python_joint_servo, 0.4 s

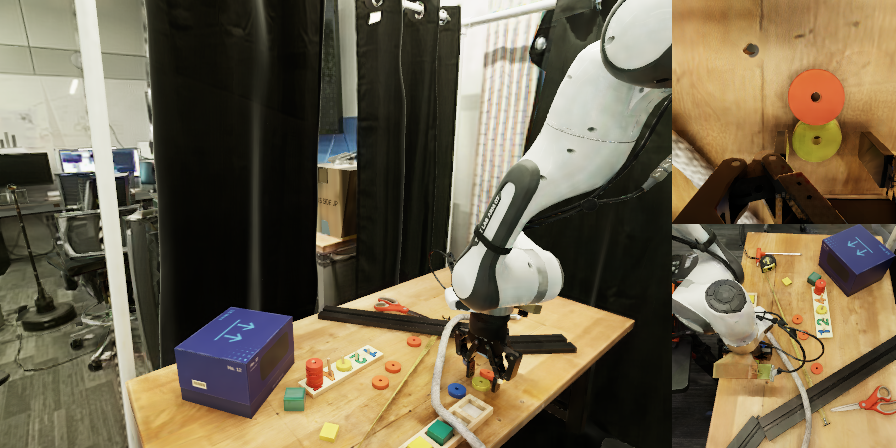R joints -23 20 -3 -141 6 161 -114, 422 -211 17, 0 1 -100, -99 13 0, 52. Camera 143 480 537, 70 -67 -24, -70 -71 -2
arm.servo_j([-0.401, 0.352, -0.055, -2.468, 0.110, 2.805, -1.998])
arm.gripper.move(0.052)

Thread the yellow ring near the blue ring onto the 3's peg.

arm.servo_j([-0.398, 0.367, -0.054, -2.458, 0.113, 2.809, -1.996])
arm.gripper.move(0.028)
